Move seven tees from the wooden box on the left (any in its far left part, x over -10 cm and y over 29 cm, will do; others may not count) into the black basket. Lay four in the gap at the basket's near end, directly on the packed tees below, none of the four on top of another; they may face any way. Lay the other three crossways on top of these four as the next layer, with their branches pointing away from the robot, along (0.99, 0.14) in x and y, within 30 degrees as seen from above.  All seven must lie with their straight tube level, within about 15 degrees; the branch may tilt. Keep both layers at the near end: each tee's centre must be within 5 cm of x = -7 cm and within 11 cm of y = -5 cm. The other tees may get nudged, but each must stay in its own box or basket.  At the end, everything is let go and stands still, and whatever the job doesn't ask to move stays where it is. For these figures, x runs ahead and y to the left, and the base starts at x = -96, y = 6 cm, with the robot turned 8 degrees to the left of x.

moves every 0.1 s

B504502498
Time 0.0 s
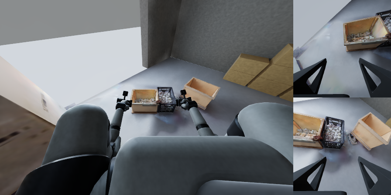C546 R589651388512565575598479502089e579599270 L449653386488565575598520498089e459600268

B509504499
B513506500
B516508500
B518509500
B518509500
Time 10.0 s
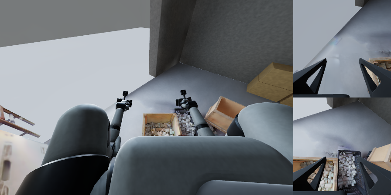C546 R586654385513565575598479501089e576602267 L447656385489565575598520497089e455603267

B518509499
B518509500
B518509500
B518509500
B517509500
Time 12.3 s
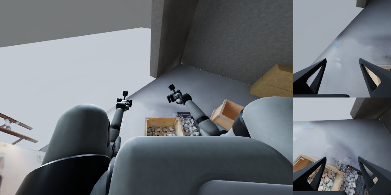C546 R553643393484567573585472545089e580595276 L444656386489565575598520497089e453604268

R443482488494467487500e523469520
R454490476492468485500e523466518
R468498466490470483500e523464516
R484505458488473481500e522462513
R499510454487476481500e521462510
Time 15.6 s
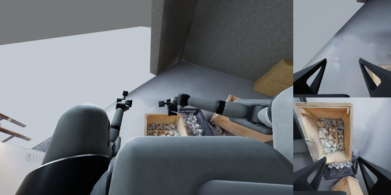C546 R546647351491599514506486599089e601559285 L445655386489565575598520497089e454602268

R499522500e500522500 L500522500e500522500
R499522500e500523500 L500522500e500522500
R499522500e500523500 L500522500e500522500
R499522500e500522500 L500522500e500522500
R500522501e500522500 L500523500e500522500
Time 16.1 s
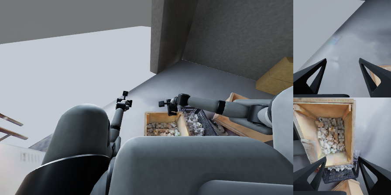C547 R549650350490599514504486599089e605563285 L448658382488565575598520498089e459606265

R500522501e500522500 L500522500e500522500
R500523501e500523500 L500522500e500522500
R499523501e500523500 L500522500e500523500
R499522501e500522500 L500522500e500523500
R499522501e500522500 L500523500e500522500
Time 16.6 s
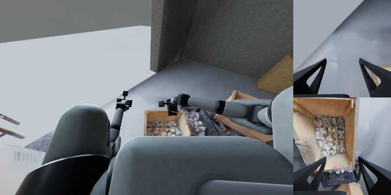C547 R547649349490599514505486599089e602562283 L447657383489565575598520497089e456605265

R500522500e500522500 L500522500e500522500
R499522500e500522500 L500522500e500522500
R500522501e500523500 L500522500e500522500
R500522501e500522500 L500522500e500522500
R500523500e500522500 L500522500e500522500
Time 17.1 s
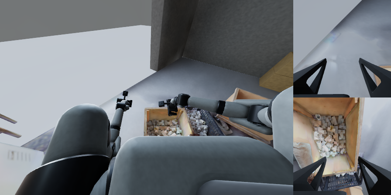C547 R547650352490599514505486599089e602563286 L447658386489565575598520497089e456606268

R500522501e500522500 L500522500e500522500
R500522501e500523500 L500522500e500522500
R500522501e500523500 L500522500e500522500
R500523500e500522500 L500523500e500522500
R500523500e500522500 L500522500e500522500
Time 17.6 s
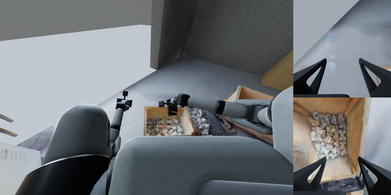C546 R547648350491599514505486599089e601561284 L446656384489565575598520497089e455604266

R500522501e500522500 L500522500e500522500
R499522501e500523500 L500522500e500523500
R500522501e500523500 L500522500e500523500
R500523501e500523500 L500523500e500522500
R500522501e500522500 L500523500e500522500
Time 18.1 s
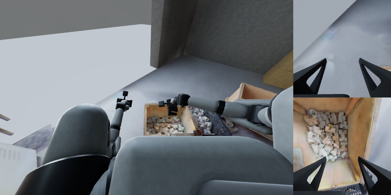C546 R548649352490599514505486599089e603562287 L447657386488565575598520497089e457605268

R500522501e500522500 L500522500e500522500
R499522501e500522500 L500521500e500522500
R499522500e500522500 L500522500e500522500
R499522500e500522500 L500522500e500522500
R500523501e500523500 L500522500e500522500
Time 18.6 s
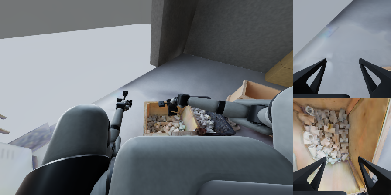C546 R544650352491599514505486599089e599563287 L443658387489565575598520497089e452606269

R500522501e500523500 L500522500e500522500
R499522501e500522500 L500522500e500522500
R499522501e500522500 L500523500e500522500
R500522501e500522500 L500523500e500522500
R500523500e500523500 L500522500e500522500
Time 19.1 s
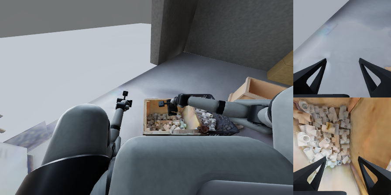C547 R550649348490599514505486599089e606562282 L450657381489565575598520497089e459604263

R499523501e500523500 L500522500e500522500
R500522501e500523500 L500522500e500522500
R499522501e500522500 L500522500e500523500
R500522501e500522500 L500522500e500523500
R500516501e500517500 L500516500e500516500
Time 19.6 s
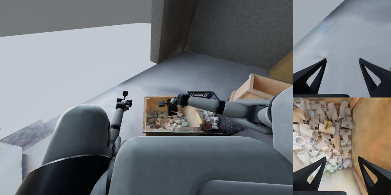C546 R548649352490599514505486599089e604561286 L448657385488565575598520497089e457604267

R500510501e500510500 L500511500e500510500
R499506501e500506500 L500506500e500506500
R499505501e500505500 L500505499e500505500
R500505500e500505500 L501503501e500506500
R501504501e501504500 L501504501e499507500
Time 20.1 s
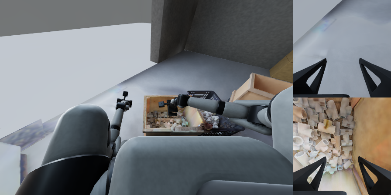C547 R549650349491599514505486599089e603563284 L448659384489565575598520497089e457605266

R499505501e500505500 L500505500e499506500
R499504501e500504500 L499504500e500505500
R499504501e500504500 L500504500e500505500
R499504501e500504501 L501503501e499506500
R500505501e500505500 L500504501e499507500
R499505502e500506500 L500505501e499507500
